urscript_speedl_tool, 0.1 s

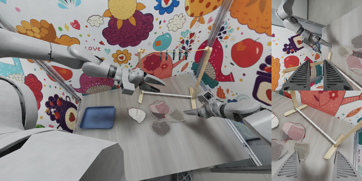R 274 676 337, -20 83 53, 83 -14 53, 119. L 61 458 348, 86 52 -4, -52 85 -9, 44. Base. Head 15 54. Camera 818, -11 80 59, 99 14 0

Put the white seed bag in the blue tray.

speedl(in_tool([0.000, 0.000, 0.000, 0.00, 0.00, 0.00]), a=5) # right
rq_move(3) # right
speedl(in_tool([0.237, 0.401, 0.078, -1.20, 0.82, 0.98]), a=5) # left
rq_move(159) # left
set_base([0.000, 0.000, 0.00])
set_head([0.00, 0.00])
